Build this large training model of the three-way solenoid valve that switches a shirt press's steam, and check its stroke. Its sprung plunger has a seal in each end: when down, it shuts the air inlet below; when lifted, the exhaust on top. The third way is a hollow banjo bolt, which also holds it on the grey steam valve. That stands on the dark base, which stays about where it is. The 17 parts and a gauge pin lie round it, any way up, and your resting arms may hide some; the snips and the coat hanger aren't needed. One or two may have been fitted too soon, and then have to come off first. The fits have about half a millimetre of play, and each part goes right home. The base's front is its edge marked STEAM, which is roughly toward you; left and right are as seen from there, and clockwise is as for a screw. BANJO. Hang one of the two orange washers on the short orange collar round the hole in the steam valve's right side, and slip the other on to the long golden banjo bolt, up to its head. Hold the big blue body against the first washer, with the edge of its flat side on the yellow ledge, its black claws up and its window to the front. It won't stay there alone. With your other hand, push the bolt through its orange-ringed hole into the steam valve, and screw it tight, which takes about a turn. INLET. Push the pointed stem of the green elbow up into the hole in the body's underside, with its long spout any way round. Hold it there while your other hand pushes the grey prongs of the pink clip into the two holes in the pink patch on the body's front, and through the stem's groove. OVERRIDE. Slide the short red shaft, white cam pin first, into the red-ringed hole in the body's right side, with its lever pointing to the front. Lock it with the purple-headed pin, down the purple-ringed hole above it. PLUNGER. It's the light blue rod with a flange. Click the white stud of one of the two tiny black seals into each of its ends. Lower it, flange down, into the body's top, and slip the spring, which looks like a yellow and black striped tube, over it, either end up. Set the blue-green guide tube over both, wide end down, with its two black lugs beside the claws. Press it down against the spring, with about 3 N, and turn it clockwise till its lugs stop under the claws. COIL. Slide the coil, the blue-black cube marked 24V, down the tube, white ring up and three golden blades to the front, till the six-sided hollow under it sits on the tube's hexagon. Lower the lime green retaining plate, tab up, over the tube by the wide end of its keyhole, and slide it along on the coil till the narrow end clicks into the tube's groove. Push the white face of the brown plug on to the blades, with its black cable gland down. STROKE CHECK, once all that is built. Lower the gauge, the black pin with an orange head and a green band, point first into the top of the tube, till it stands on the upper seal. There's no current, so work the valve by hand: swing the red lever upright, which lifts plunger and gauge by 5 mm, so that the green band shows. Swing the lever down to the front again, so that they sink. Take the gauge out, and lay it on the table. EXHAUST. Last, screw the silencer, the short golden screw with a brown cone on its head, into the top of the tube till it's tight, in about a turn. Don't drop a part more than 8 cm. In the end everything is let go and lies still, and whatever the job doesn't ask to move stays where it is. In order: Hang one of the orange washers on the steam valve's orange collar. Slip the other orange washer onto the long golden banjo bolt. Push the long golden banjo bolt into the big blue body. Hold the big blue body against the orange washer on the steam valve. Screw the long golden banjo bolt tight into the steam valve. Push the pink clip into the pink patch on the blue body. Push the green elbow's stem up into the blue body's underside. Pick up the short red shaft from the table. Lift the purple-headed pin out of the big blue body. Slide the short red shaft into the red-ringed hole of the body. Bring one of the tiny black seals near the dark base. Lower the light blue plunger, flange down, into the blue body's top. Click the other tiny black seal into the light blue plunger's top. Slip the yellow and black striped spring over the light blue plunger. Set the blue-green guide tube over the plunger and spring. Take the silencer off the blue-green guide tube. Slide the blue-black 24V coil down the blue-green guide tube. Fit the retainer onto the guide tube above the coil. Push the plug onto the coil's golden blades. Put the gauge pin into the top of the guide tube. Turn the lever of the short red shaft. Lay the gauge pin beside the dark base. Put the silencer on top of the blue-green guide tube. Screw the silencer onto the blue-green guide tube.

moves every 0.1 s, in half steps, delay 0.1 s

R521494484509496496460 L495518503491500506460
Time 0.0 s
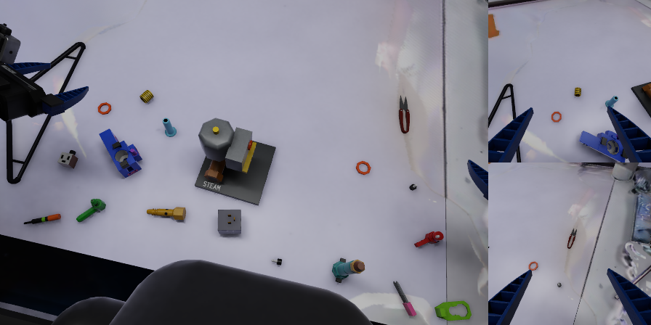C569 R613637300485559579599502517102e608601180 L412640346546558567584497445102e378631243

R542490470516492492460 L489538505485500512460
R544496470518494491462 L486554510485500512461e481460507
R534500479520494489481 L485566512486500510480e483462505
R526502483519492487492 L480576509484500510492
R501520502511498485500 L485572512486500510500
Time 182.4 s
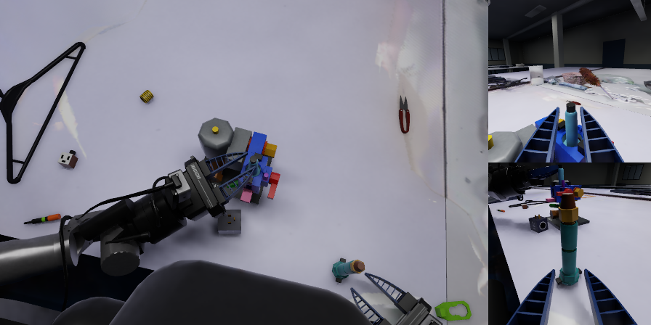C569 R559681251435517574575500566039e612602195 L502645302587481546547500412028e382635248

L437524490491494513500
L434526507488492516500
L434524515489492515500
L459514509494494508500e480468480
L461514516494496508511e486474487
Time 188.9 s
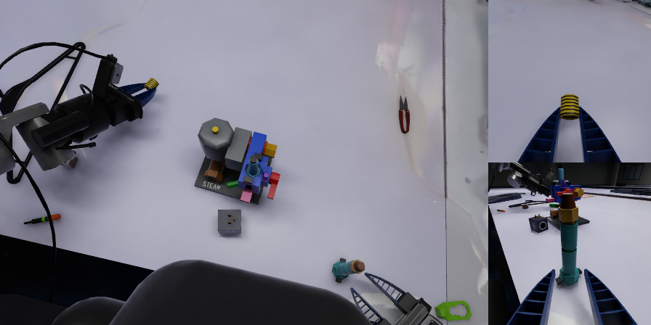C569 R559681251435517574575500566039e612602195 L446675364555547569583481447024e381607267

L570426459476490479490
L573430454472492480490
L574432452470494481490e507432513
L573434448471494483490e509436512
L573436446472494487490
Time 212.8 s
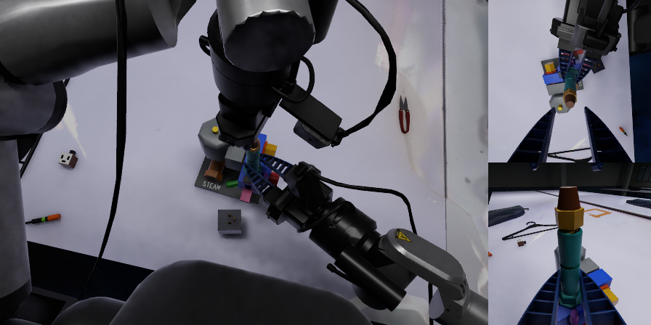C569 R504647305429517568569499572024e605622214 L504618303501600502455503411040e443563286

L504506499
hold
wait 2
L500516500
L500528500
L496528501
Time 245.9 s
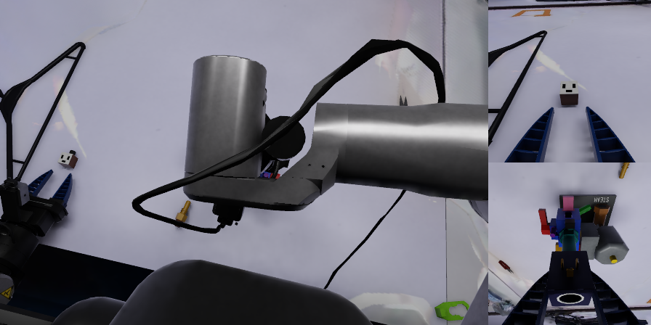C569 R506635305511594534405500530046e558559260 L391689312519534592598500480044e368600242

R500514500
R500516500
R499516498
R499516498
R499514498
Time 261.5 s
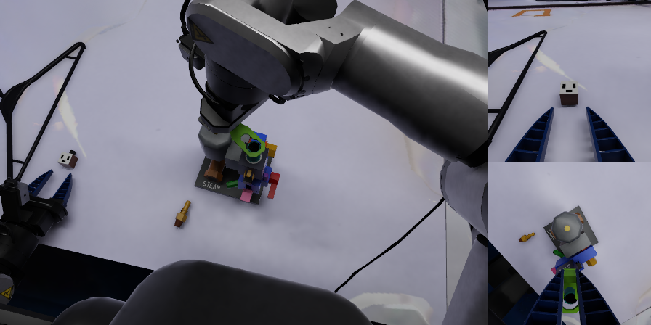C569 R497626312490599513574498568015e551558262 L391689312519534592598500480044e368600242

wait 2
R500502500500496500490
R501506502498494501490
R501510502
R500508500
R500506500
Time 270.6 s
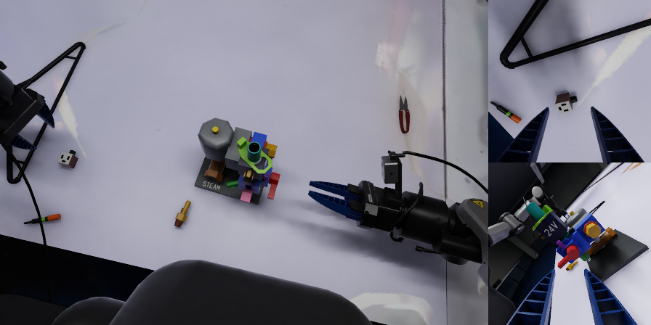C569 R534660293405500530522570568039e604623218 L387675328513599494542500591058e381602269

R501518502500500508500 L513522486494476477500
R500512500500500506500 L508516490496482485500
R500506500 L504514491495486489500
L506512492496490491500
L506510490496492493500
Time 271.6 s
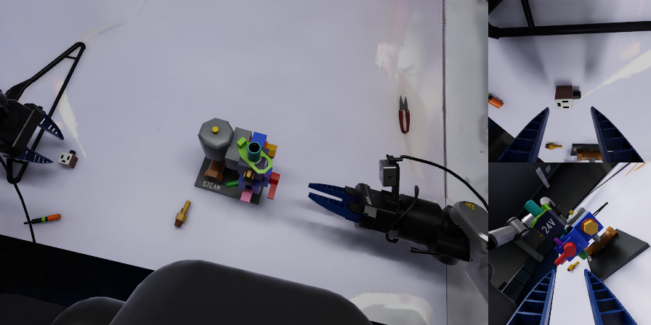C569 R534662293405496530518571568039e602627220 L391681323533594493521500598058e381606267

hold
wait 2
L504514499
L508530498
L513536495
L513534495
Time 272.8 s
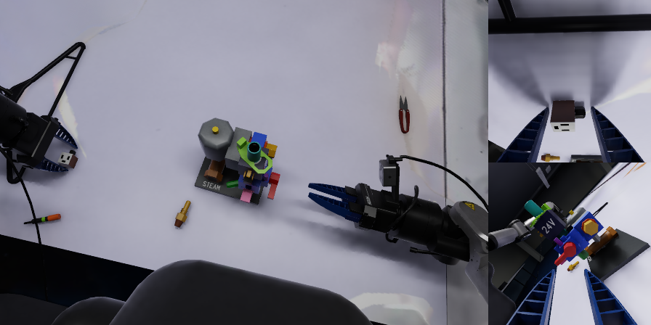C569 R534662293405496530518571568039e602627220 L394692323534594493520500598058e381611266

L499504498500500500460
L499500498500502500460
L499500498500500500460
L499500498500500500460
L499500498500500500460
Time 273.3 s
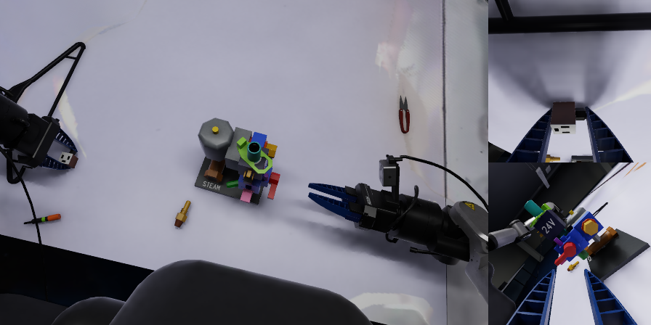C569 R534662294405496530518571568039e602627220 L394692323534594493520500598042e381611266

L495488497498502507490
L493474496495502512490
L491476496492506523490
L488488493488510534490
L492492494491512536490
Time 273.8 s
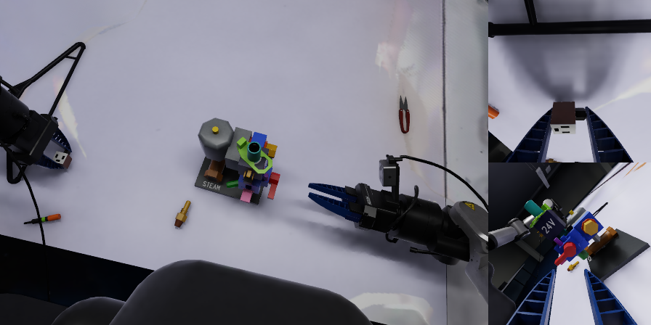C569 R534662294405496530518571568039e602627220 L391689321517598486522510597042e382608268

L492492494493512537490
L490492494495512536490
L493492496497514536490
L495494495499514537490
L495494497501514537490
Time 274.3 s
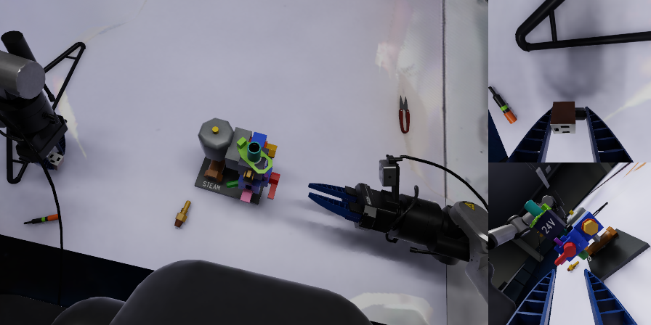C569 R534662293405496530518571568039e602627220 L388687319481597482526523594042e384606272

L495494497505516536490
L495494497507518535490
L495496497509518533490
L498496501511518532490e509492512
L500496500512520532490e509490512
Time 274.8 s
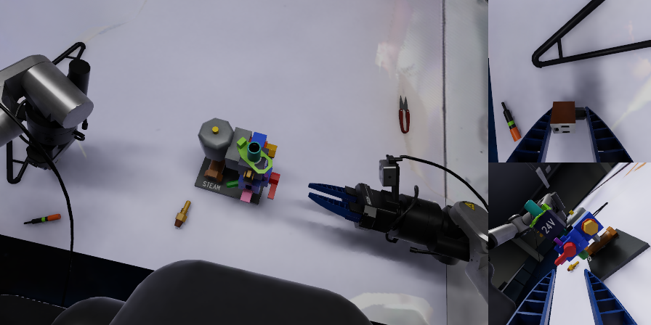C569 R534662293405496530518571568039e602627220 L386685319449586494531525592042e386607273

L497494503514522531490
L498496501516522529490
L504500501517524525490
L504502501518526522490
L504502501520526520490e501496502
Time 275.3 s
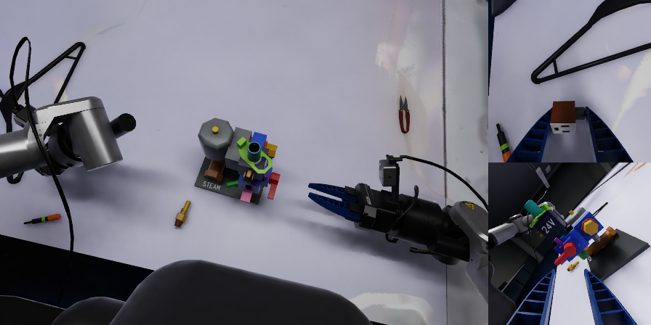C569 R534662293405496530518571568039e602627220 L385684321430569520544519588042e387607274

L508504500519528516490e501494502
L510498506519532516490
L511502503520532511490
L512506499519532508490
L514508498516534506490
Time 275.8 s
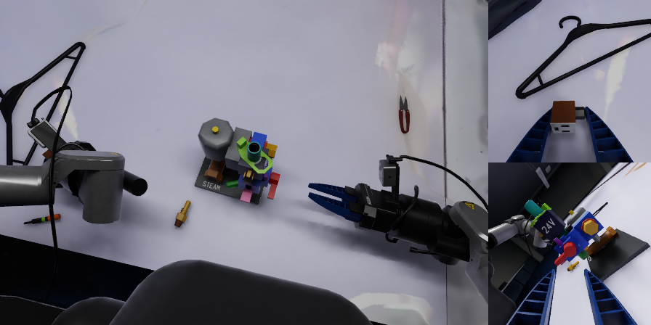C569 R534662293405496530518571568039e602627220 L388683323433553552565509575042e385609272

L516508500516534504490
L518510499515534502490
L518510499515534502490
L520512497513536503490
L522512496511536503490
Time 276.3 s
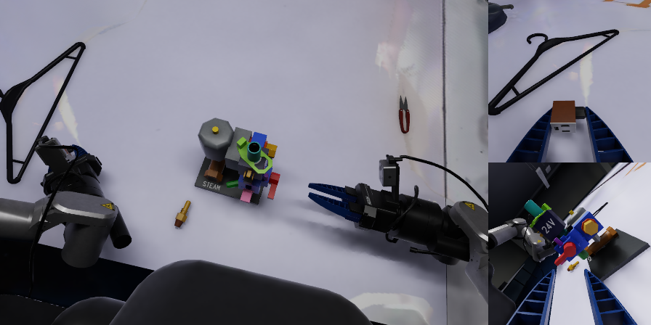C569 R534662293405496530518571568039e602627220 L394685325454541579586500550042e382611268

L519516495509530504490
L514516496507522502490
L512516497505516503490
L508512498502512501490e491514480
L503514497e491514480
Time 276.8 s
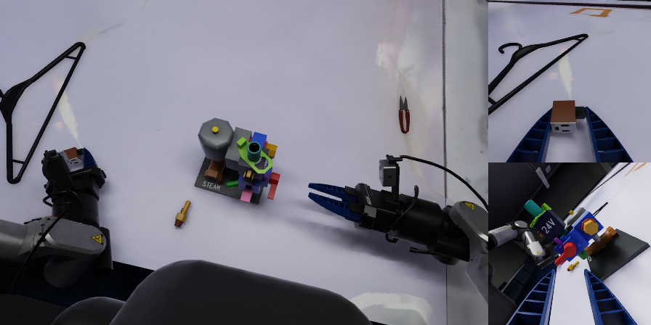C569 R534662293405496530518571568039e602627220 L399688325471535589595500531042e380613264

L495512497
L500512500
L502508499
L502506499
L502508499
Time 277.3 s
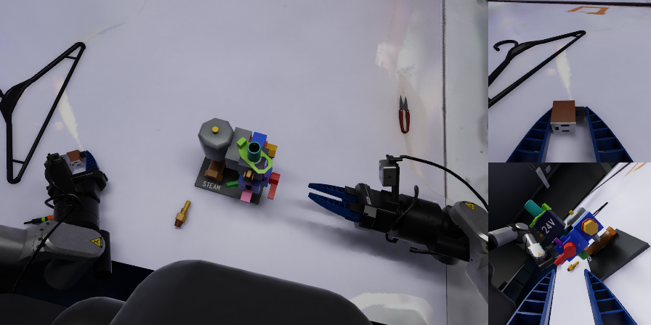C569 R534662293405496530518571568039e602627220 L398690325470534589595500531042e379615262

L502506499
hold
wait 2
L500502500500500500517
L500502500500500500517
L500500500500500500515
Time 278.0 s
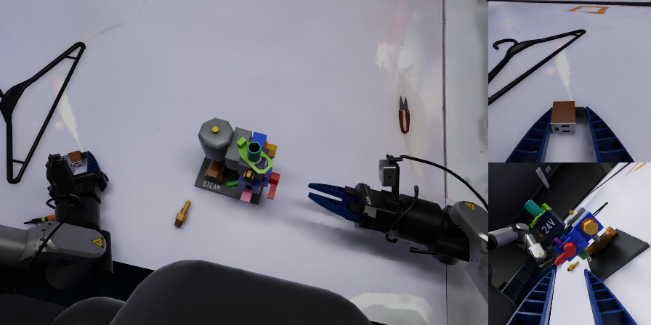C569 R534662293405496530518571568039e602627220 L399691325471534589595500531056e380616263

hold
hold
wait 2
L503496489
L507492480
L512488460
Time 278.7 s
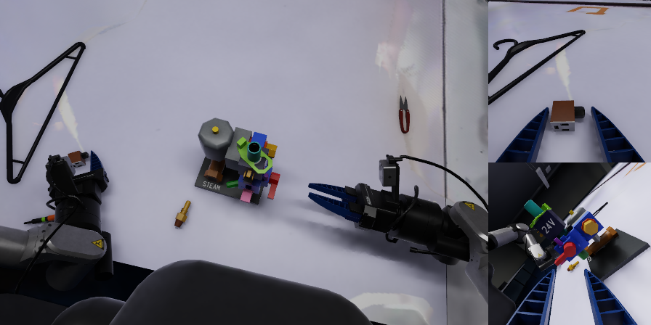C569 R534662293405496530518571568039e602627220 L400690323471534589595499531058e380616262

L515482446
L510496460485488500500
L505508480473476499500e502504499
L511498501474476494500e502498506
L506498500473476493500
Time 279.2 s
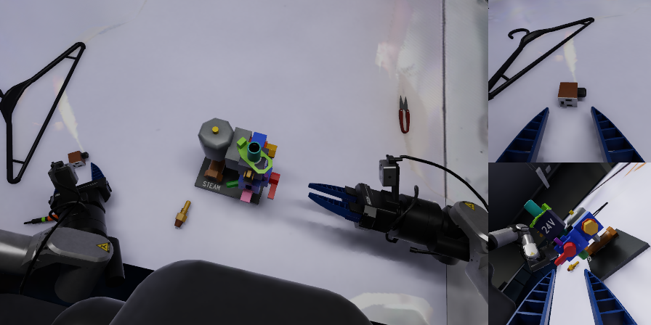C569 R534662293405496530518571568039e602627220 L401690314460548578590505543058e379615262

L502490508475478490500
L502484514474480488500
L500480516474484486500
L501476520473488482500
L495472522473490482500
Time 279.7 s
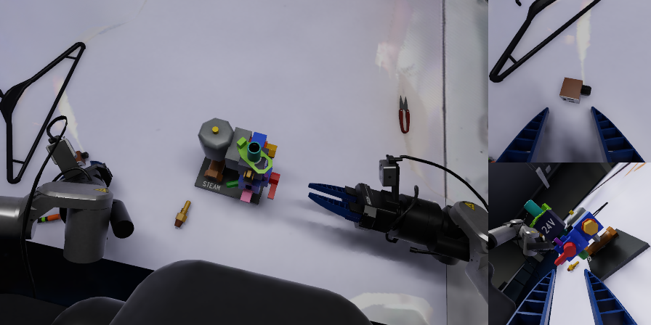C569 R534662293405496530518571568039e602627220 L402688315456572553583510556058e379605265

L493470527475492482500
L493472527474496478500
L491472527475500477500
L490474525475504477500
L491478521474506478500
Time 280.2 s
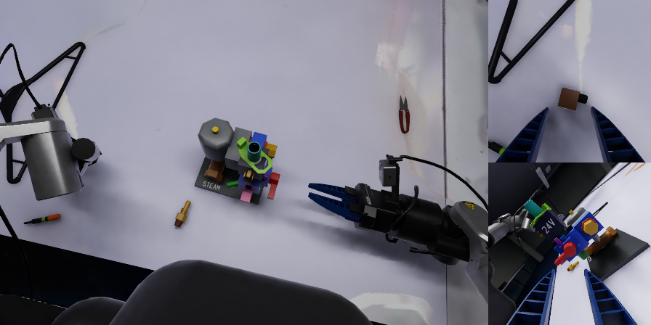C569 R534662293405496530518571568039e602627220 L400683319472591530585509553058e377591262

L491482521476508479500
L494486518478512479500
L495492514476514479500
L495496512477514481500
L500504508481514484500
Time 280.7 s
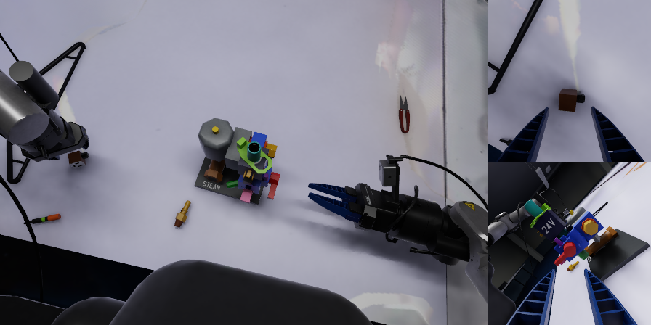C569 R534662293405496530518571568039e602627220 L399681322492599509592504539058e377589262

L500508506484514486500
L501508504485512489500
L501504504493504496500
L503500503
hold
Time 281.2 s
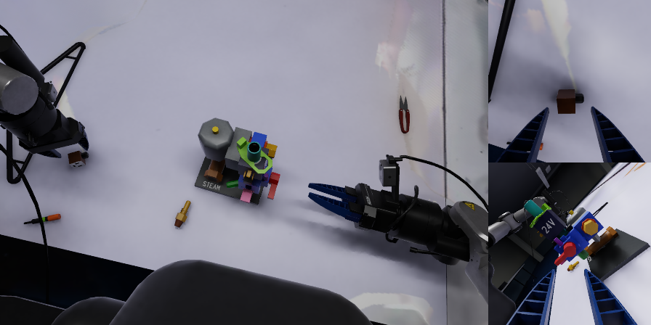C569 R534662293405496530518571568039e602627220 L399682323499600499595501531058e379593266

hold
L502512501501502498500
L502528499
L499536496
L497534497
L497532497
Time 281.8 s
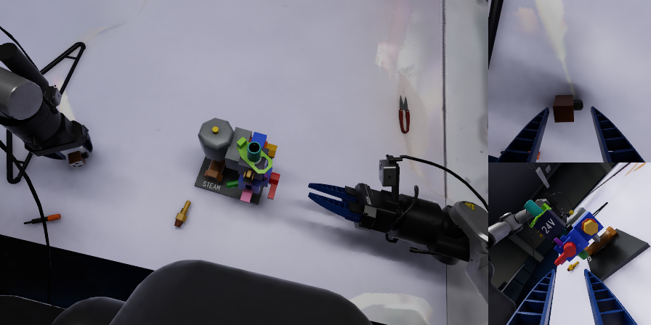C569 R534662293405496530518571568039e602627220 L400688323501600500595499531058e379595266

L497532497
L497522497
L497512497
L498506499501502502460
L498504499501502502460
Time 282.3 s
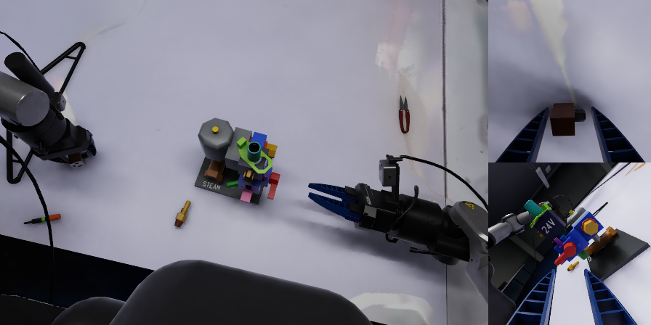C569 R534662293405496530518571568039e602627220 L399692323500600501595500530044e380597267

L499502498500500500460
L499502498500500500460
L499502498500500500460
L499502498498500501460
L513488495493494498490
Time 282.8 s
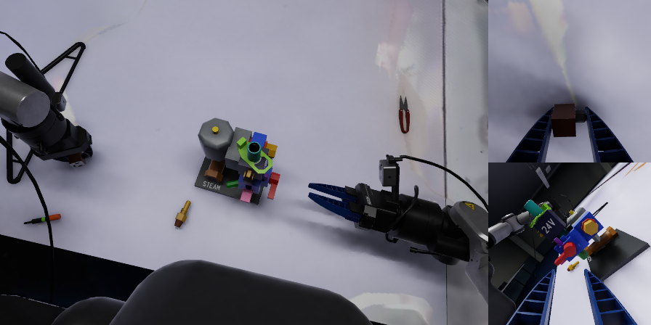C569 R534662293405496530518571568039e602627220 L399692323500600501595500530042e380597267

L527474491491488496490
L550472493488482493490
L567478489483480490490
L556486494487484491490
L552486495486484493490
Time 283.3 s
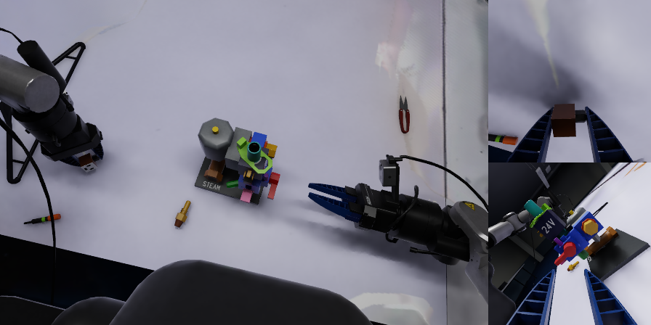C569 R534662293405496530518571568039e602627220 L411688319507599488590499544042e383599271

L561484488480478493490
L552486495486484493490
L550486493488484493490
L562484486481478492490
L549486491486486493490
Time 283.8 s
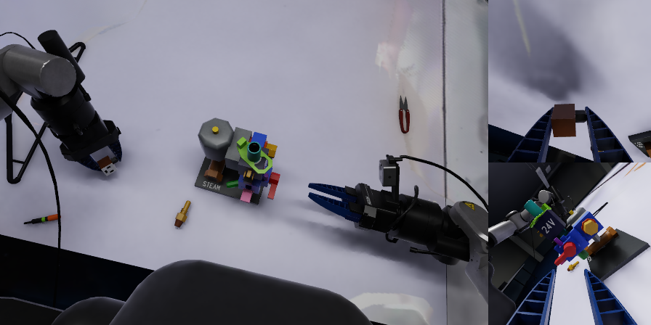C569 R534662293405496530518571568039e602627220 L425685315516595473580504560042e389602277

L547484492486484493490
L558482485480476493490
L547486492486486495490
L545484490486484495490
L558480485480476493490
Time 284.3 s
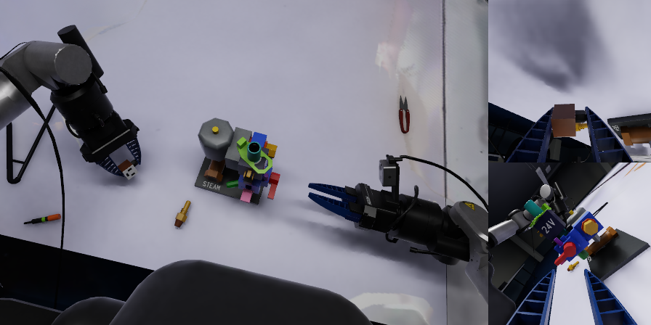C569 R534662293405496530518571568039e602627220 L437681311525589463569510572042e394606281

L541486489486486495490
L541486489486484495490
L558478483478476495490
L541486489486486495490
L539484490486486495490
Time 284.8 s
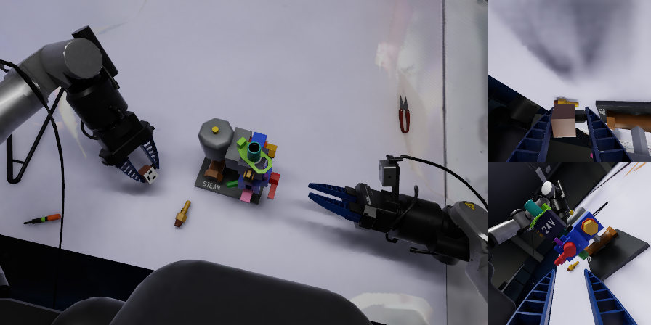C569 R534662293405496530518571568039e602627220 L450678307536582455557519580042e397608283

L553478482478476495490
L562478477474474494490
L558478478474474496490
L557476479474474496490
L556476477474474494490
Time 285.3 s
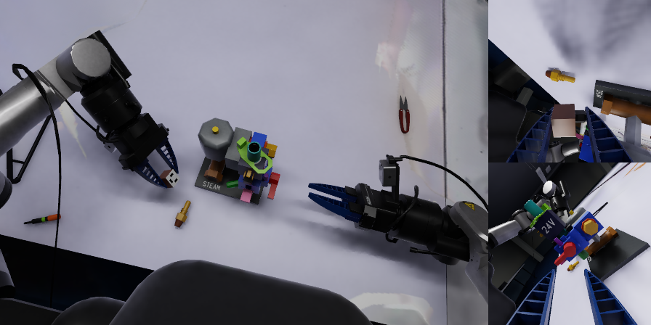C569 R534662293405496530518571568039e602627220 L464672302550569448537537585042e399611283

L554476476474474494490
L551476474474474496490e490502494
L549474475472476497490e490502492
L543476476473476499490
L545476476472476497490
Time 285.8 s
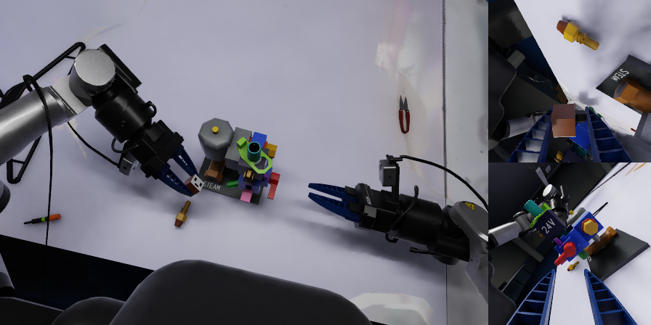C569 R534662293405496530518571568039e602627220 L478666295565554446518558579042e397613281

L541472477472476497490
L539474475472476497490
L537474476472476497490
L535474476470476497490
L534472479470478497490
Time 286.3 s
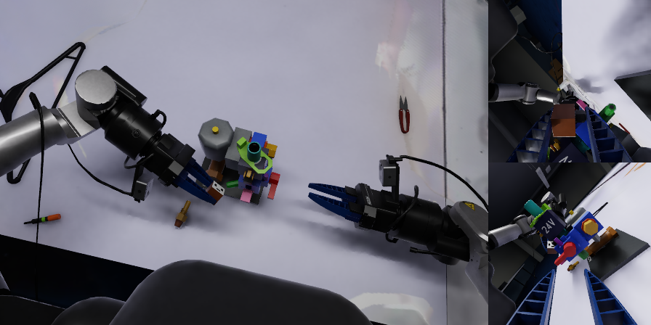C569 R534662293405496530518571568039e602627220 L489659289578537451503578563042e393615277

L529472478470478497490
L527472478470478497490e481516476
L526474481468480498490e483520475
L526474483470480495490
L523474484467482494490
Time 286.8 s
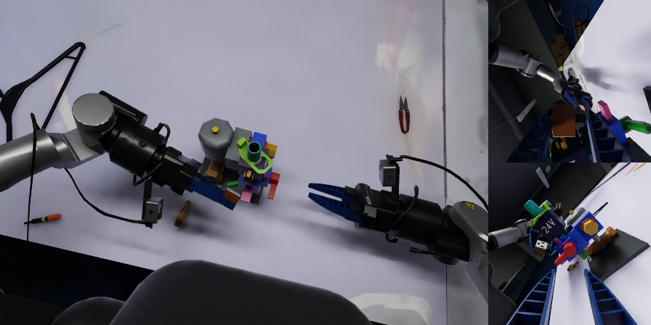C569 R534662293405496530518571568039e602627220 L498652284588522459494592538042e388618272

L519476487467484494490
L517478495467484494490
L516480500465486493490
L512490507476490494490
L507496513488494495490e505532486
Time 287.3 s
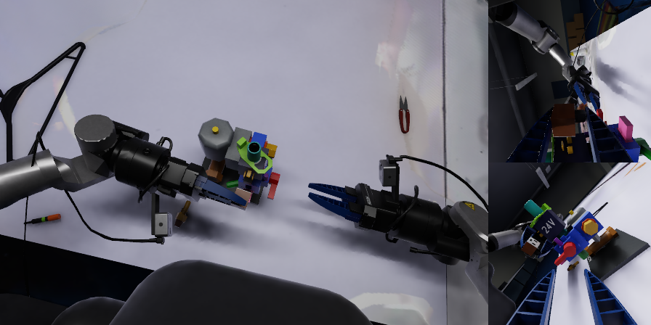C569 R534662293405496530518571568039e602627220 L502647283594506466496600509042e387622268

L505498517493494496490e507532486
L504498515493494496490
L504500514493496498490
L504498514493496496490
L503498512493496496490
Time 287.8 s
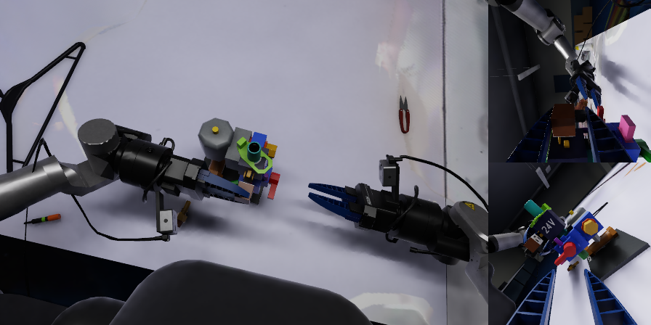C569 R534662293405496530518571568039e602627220 L503647287595501470499600501042e388627266

L502500508
L501498504e502512493
Le500510494
hold
hold
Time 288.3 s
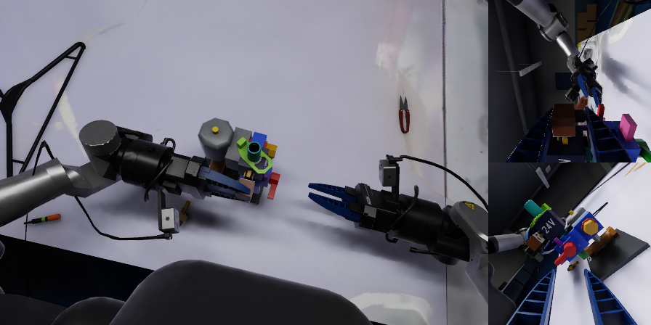C569 R534662293405496530518571568039e602627220 L503647288596500471500600499042e389630266

hold
L499498504504498499490
L500498508
L500498508
L502500508
L502500508
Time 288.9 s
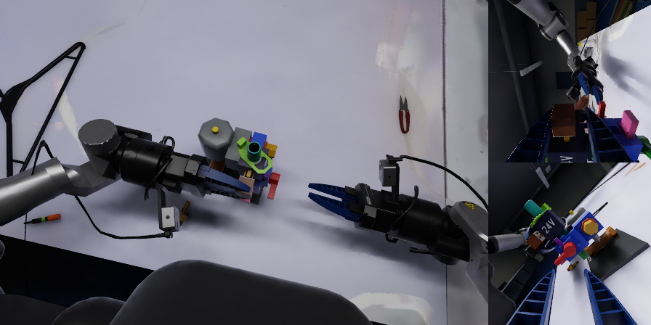C569 R534662293405496530518571568039e602627220 L503646289596500472501600501042e389630266

L502500506
L502500506e503512495
L502500506e505512495
L500500508
L502500508
